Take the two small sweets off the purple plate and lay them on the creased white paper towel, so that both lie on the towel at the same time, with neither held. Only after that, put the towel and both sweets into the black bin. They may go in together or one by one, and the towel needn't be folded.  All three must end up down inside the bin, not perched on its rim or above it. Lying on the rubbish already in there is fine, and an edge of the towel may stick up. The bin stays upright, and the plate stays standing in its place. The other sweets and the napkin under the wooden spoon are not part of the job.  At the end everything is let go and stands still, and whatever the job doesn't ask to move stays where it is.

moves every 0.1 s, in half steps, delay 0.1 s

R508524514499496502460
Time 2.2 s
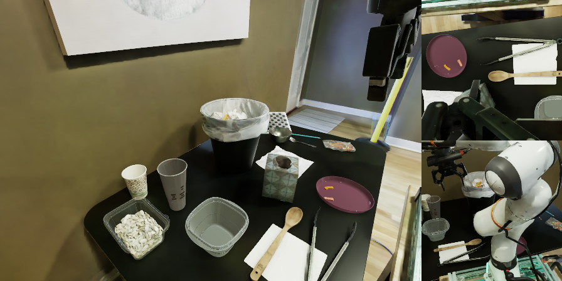C528 R575530333522597506428520434084e673464292

R517548529498492503460
R525570543498490503460
R533580550497488505460
R538582553499486506463
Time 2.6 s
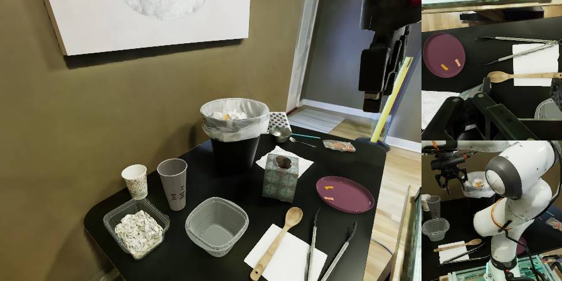C528 R576537336521598505429518432059e674464293

R532558540501488505472
R532556540504486505481
R532558543503486507490
R534568551503484507500
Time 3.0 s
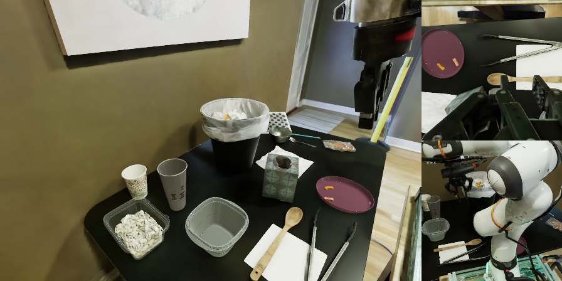C528 R579547342519598503432516428027e675465293

R529552541504488505500
R531556542504488505500
R530558544503486507500
R533568550503484507500
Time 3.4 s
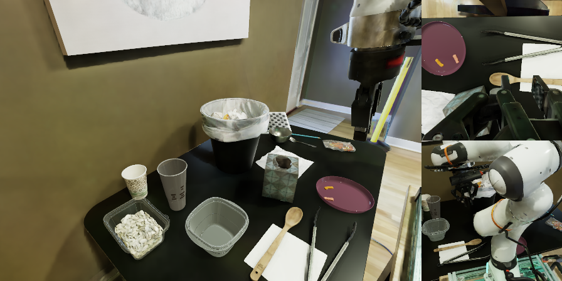C528 R583557347517598504436514425026e676465293

R529552541501488505500
R531554545502488504500
R529558548502488504500
R533568557501486505500
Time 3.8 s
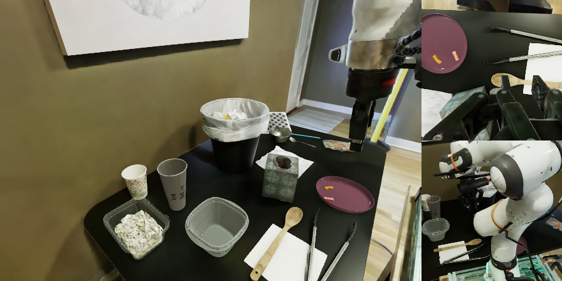C528 R586566352514599504440512421026e677465294

R528554547502488504500
R529558548501488503500
R527562552501488503500
R530570558501486503500
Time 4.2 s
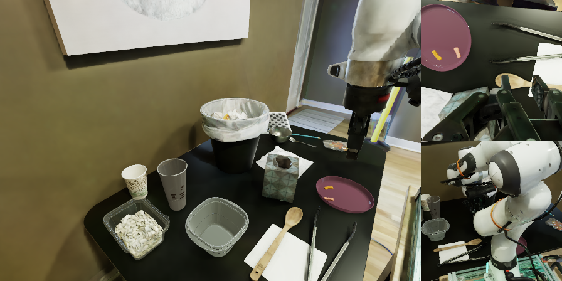C528 R590575358511599504444510418026e675464295

R528556547500490500500
R529560548499490502500
R527564552499488502500
R530572558499486502500
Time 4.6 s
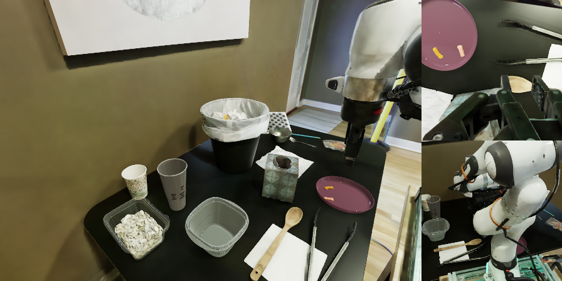C528 R593584364509600504447508415026e671461298

R528558547500488500500
R529562545497488501500
R527566549499488502500
R531576556499486502500
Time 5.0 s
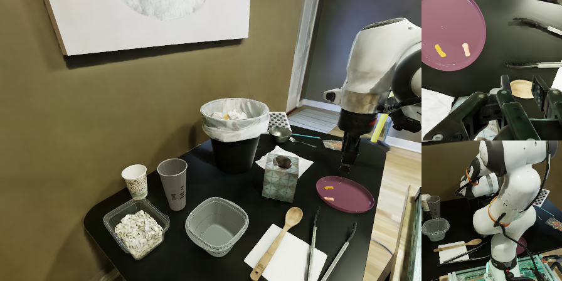C528 R596594369507600503452507413026e663458305

R527560544500488500500
R529564545497488501500
R527568549497488501500
R531576556498486503500
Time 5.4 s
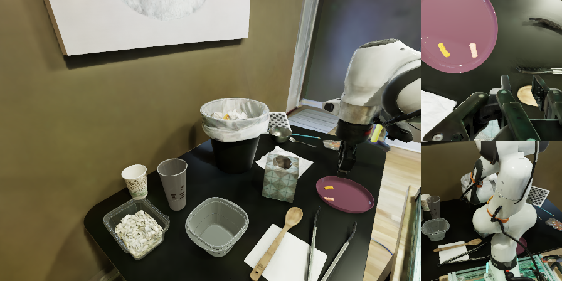C528 R600603375505600503456505410026e654455314

R526562546497490501500
R528568547497488501500
R524570552497486501500
R526578561497486501500
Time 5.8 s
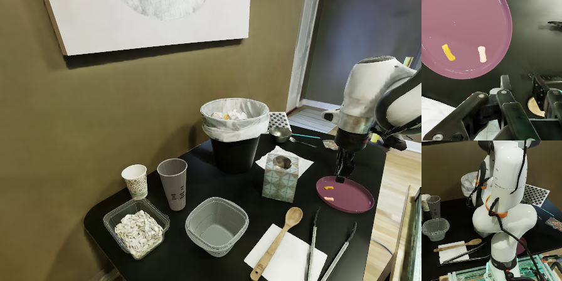C528 R603612380503600502460503408026e644455327

R523564551497488501500
R522568548497488501500
R520568545499488502500
R518566544499488502500
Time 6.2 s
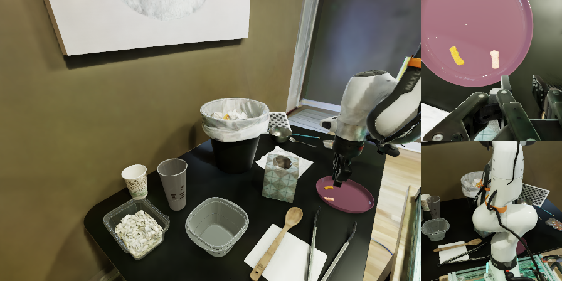C528 R606621386502600501464502407026e636458341

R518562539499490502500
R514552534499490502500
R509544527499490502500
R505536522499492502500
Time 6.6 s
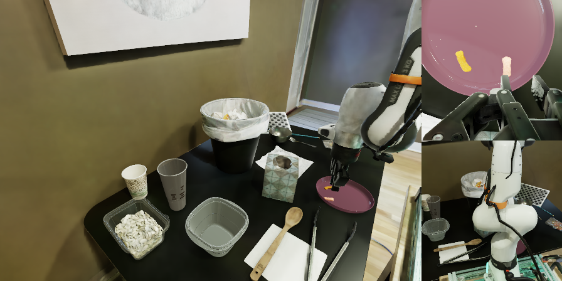C528 R609629389501600500468501405026e630463353

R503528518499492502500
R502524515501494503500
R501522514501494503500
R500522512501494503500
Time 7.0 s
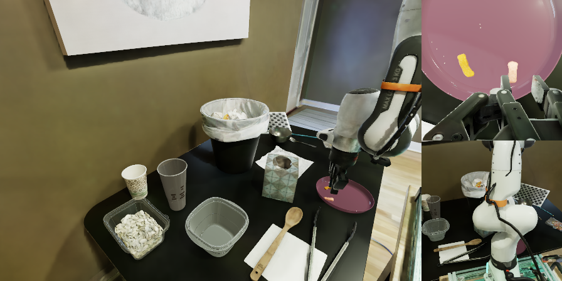C528 R609634390501600500470500405026e628466359

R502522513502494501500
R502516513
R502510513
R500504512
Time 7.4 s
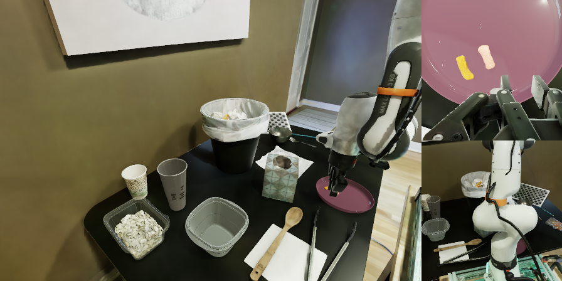C528 R610637391500600499470500405026e626468362

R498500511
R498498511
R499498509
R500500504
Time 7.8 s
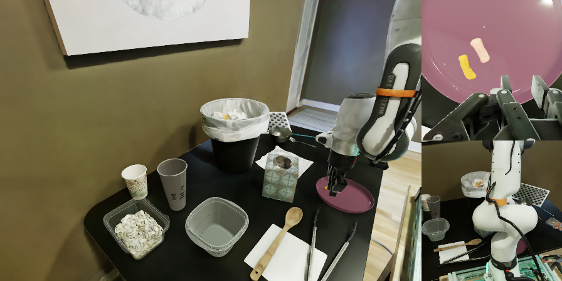C528 R609637392500600500472500404026e626469362

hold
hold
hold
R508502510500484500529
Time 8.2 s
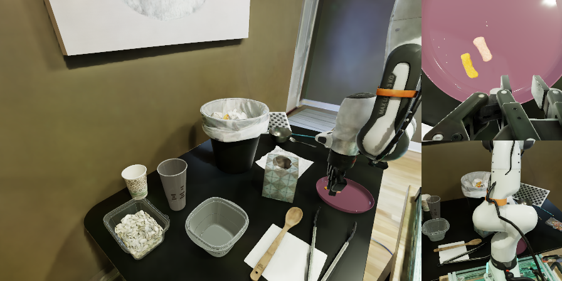C528 R609637392500600500472500404026e626469363

R516502519500470500529
R523502528500460500527
R529504534497456501518
R532504536497454501510
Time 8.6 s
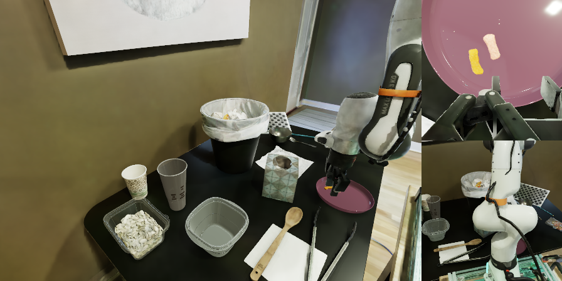C528 R611637394500600501487501401050e627469364

R533506534498454499500
R531506533498452499500
R527506528497452498500
R525514524497460498500
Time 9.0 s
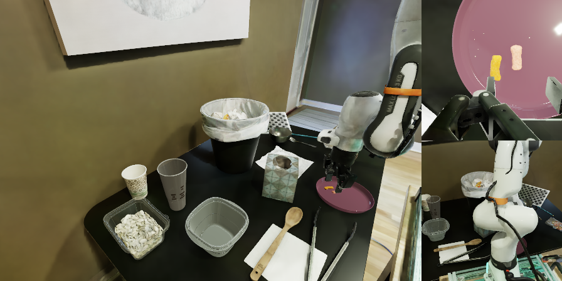C528 R615637399499600501512501401056e631471367

R520524521497468498500
R512532514497480498500
R506538506497488498500
R502536504
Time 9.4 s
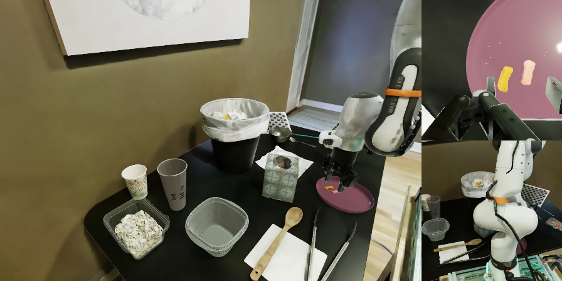C528 R618640402500600500528500404056e633473371

R499532502
R496526502
R495518504
R495512504
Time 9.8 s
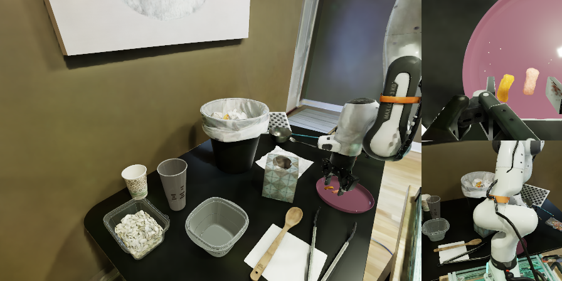C528 R618645402500600499530499405056e631477375

R497506505
R498502503
R496500502
R496500502
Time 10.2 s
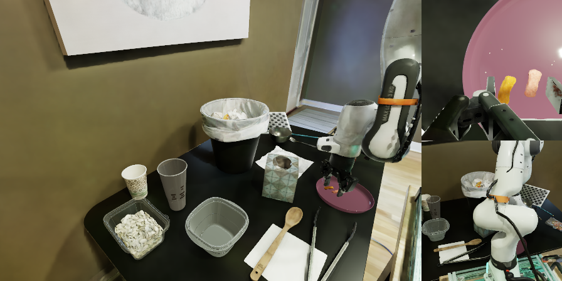C528 R618646402500600499530499405056e630478376

hold
R496500502502502501460
R497500501502502501460
R499502502500502500460
R498500503500502500460
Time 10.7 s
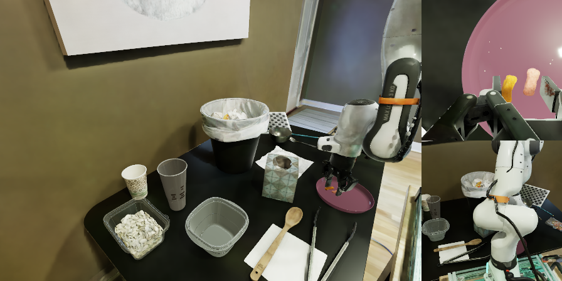C528 R618645402500600500530500405040e630477375

R498502503500502500465
R499502502500502500474
R499500502500502500480
R500500500500502500480
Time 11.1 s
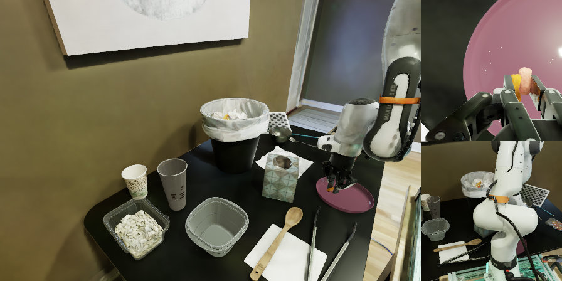C528 R618645402500600500530500405020e630477375

R500500500500502500480
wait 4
R500474500
R500446500
R492418509500516500490
R491392518498530499490
R483404539499538497490
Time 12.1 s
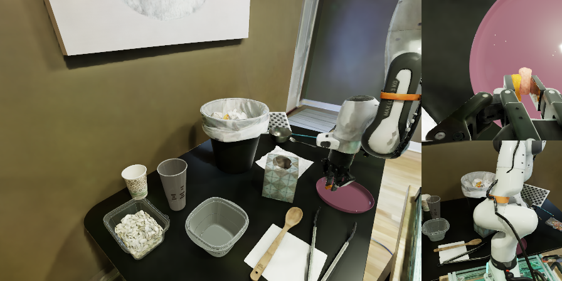C528 R616641404499600500527500404020e633474372

R478424552500540496490
R477452549500536496490
R464476555498536496490
R458490561497536498490
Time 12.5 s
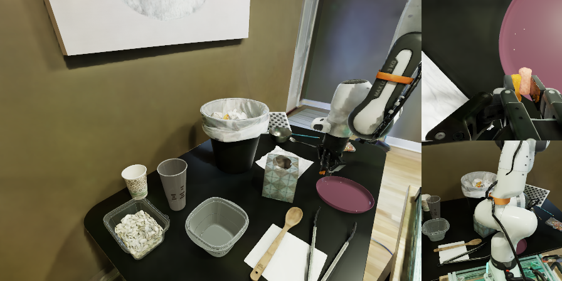C528 R612631412499600502509502400020e639468366

R455496566494536499490
R449502569494536499490
R445506572494536499490
R443508571494536499490
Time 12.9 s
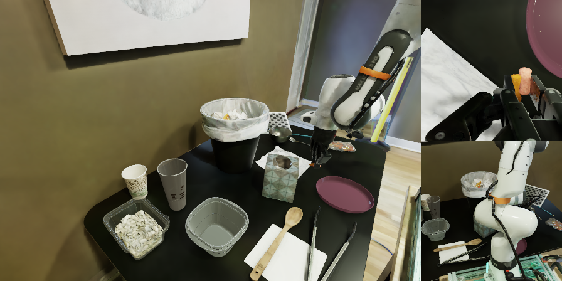C528 R606629423499600502492502400020e637470368

R444508565494534499490
R450508559494530499490
R458508550494526499490
R468506541494522499490
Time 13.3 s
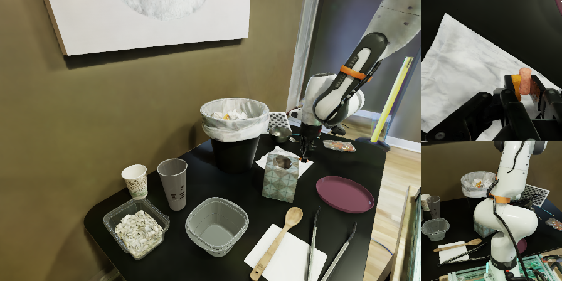C528 R598630434499600502477502403020e634474372

R476506532494520499490
R484504518494514499490
R488506512494514499490
R490510505494514499490
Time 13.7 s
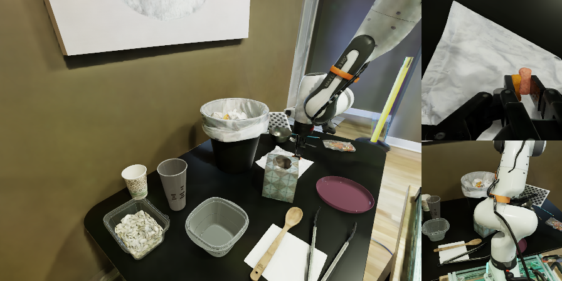C528 R595631439499600502469502405020e632477375

R490512505494514499490
R490512505494512499490
R490512505495512497490
R490512505495512497490
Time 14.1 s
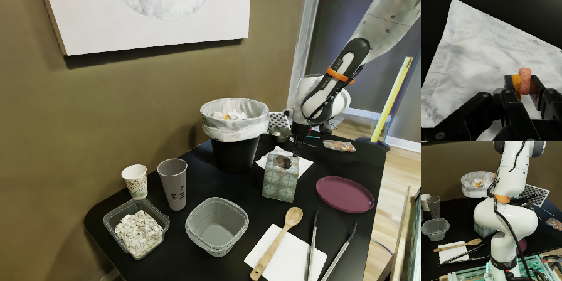C528 R594632441499600502464502407020e631479377

R492508502495510497490e498510508
R494504499494508499490e501506505
R498500496496504500490
R499496495
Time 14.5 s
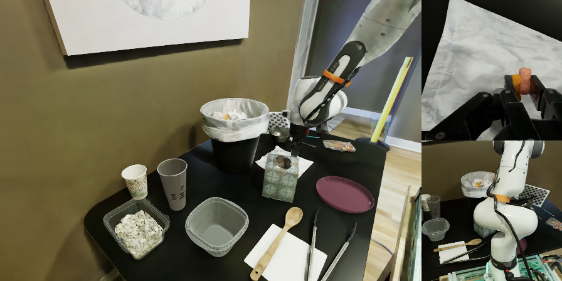C528 R593634443499600502461502408020e630480378

R500496493
R500496493
R500496493
R499496495
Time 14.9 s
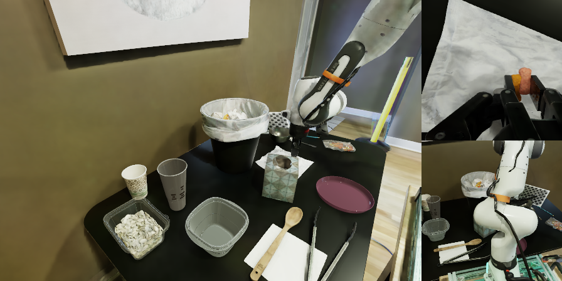C528 R593634442500600501460501408020e630480379

R499496497
R501496498
hold
hold
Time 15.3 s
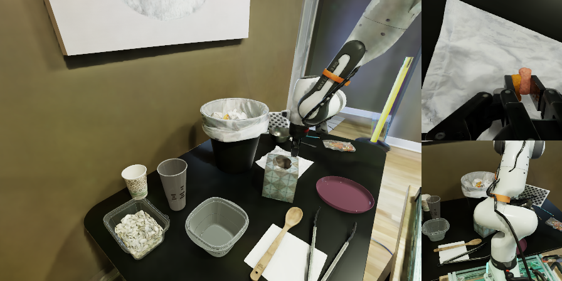C528 R593634442500600500460500408020e631481379

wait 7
R499516497
R499534497
R499546497
R498556499
R497556505
R495550511
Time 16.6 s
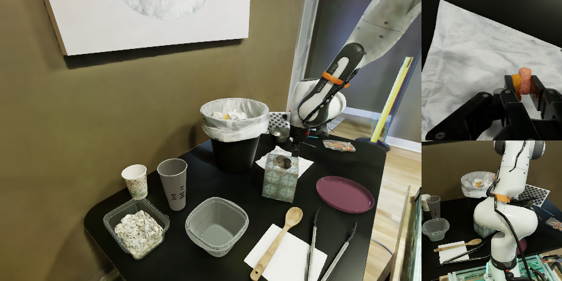C528 R593637440500600498459498409020e631482380

R495542516
R494536517
R494528517
R495524516
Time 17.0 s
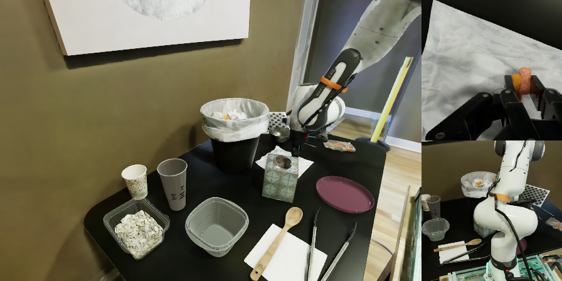C528 R593641440500600498459498409020e630484382

R495522516
R496520514
R496520514505500499522
R496520514505500499522
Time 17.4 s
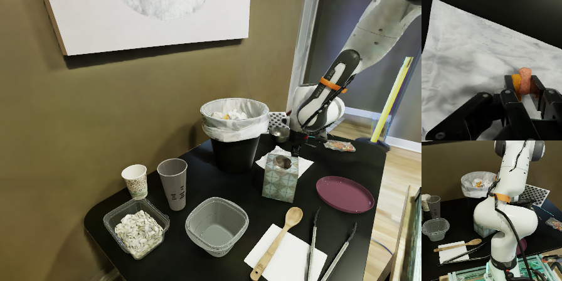C528 R593641440500600498459498409020e630485382

R495518511504500498522
R498514508503498499514
R499508506503498499506
R502502504
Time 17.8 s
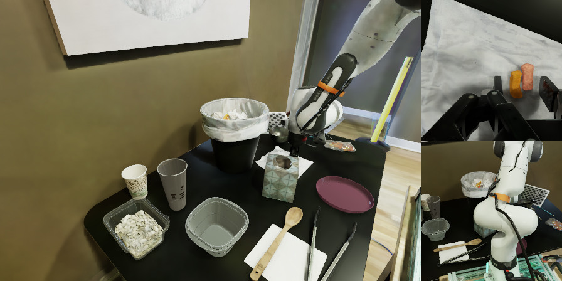C528 R592644441500600500459500409042e628487383

R503498502
R503494499
R499494497
R499496497
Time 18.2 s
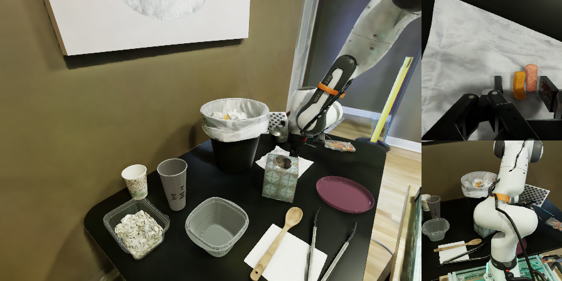C528 R592644442500600500460500408041e628487384

R499496497
R499496497
R499482497
R499470497
R500456496
R501448494
R506454487
R509462482
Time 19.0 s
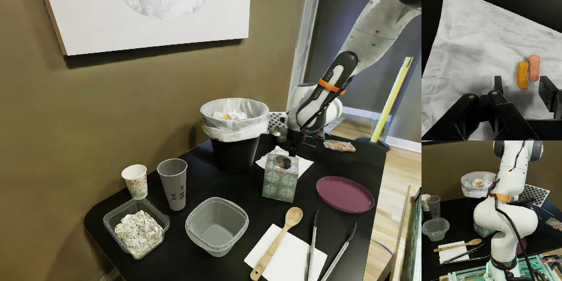C528 R591640444500600502460502408041e628485382

R510474480494502499500
R508484479493502500500
R507490481493502500500
R507492481495502501500
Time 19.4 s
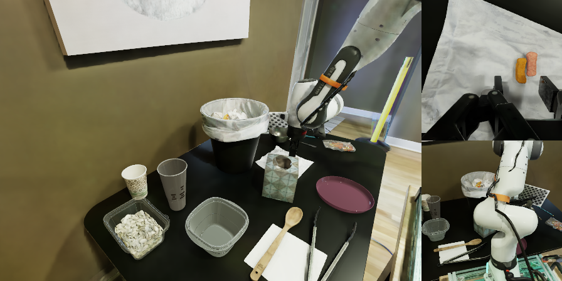C528 R591637444500600503460503408041e629483380

R509494482495502501500
R508492484495502501500
R507492485
R503492490
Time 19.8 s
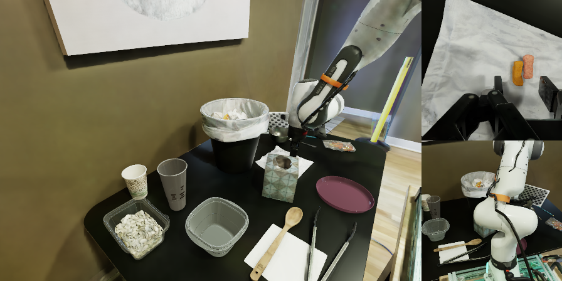C528 R592637443500600501460501408041e630483380

R501494494
R499498497
hold
hold
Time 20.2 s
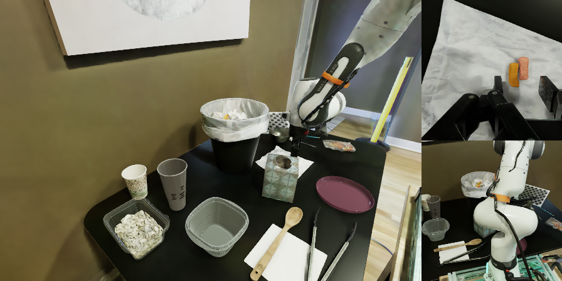C528 R592636442500600500459500409041e630481380

hold
hold
hold
hold
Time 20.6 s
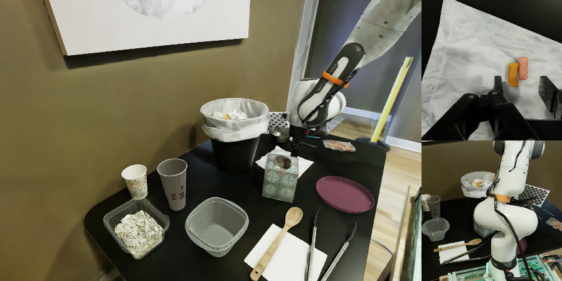C528 R592636442500600500460500409041e630482380

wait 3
R502514497
R504524493
R504536493
R502544497
R499544502
R496540507
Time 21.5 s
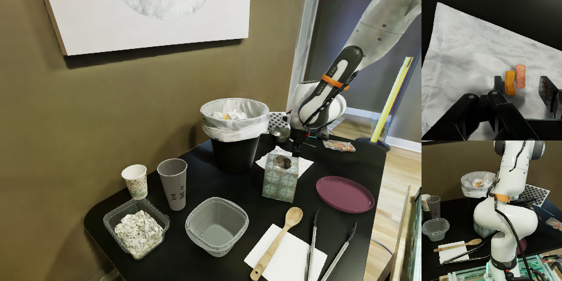C528 R594639440500600498459498409041e630483381

R494532510
R492526514
R491518515
R492514516
